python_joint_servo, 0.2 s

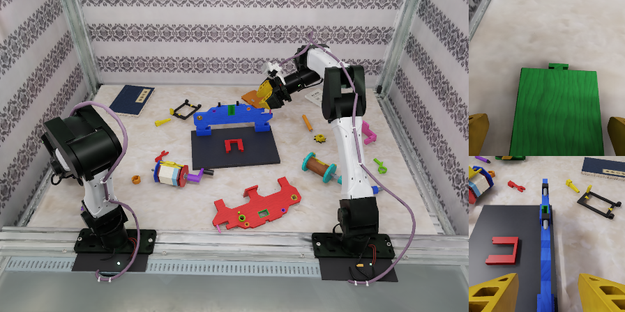R joints 10 140 128 -73 -62 -85, 455 -79 139, -10 87 -48, 99 12 1, 44. L joints 42 71 18 4 23 24, 245 443 30, 70 13 -70, 17 -98 -1, 89. Camera -534 -14 820, 73 2 -69, 2 -100 0
right.servo_j([0.167, 2.435, 2.235, -1.281, -1.076, -1.483])
right.gripper.move(0.044)
left.servo_j([0.735, 1.232, 0.306, 0.073, 0.405, 0.424])
left.gripper.move(0.089)

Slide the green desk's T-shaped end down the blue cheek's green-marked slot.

left.servo_j([0.715, 1.254, 0.318, 0.069, 0.410, 0.429])
left.gripper.move(0.090)
